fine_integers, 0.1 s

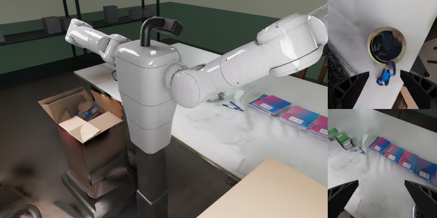R 459 -369 449, 50 31 -81, 52 -85 0, 89. L 264 466 74, 12 -21 -97, -88 -47 -1, 73. Camera -534 -645 779, 58 63 -52, 74 -68 0
45852,-36927,44897,-27312,-7704,-8923,8942,26369,46561,7355,25766,-15566,3185,7265

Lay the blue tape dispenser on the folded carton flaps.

45852,-36922,44888,-27310,-7697,-8911,8980,26290,46544,6079,25742,-15494,3168,7204
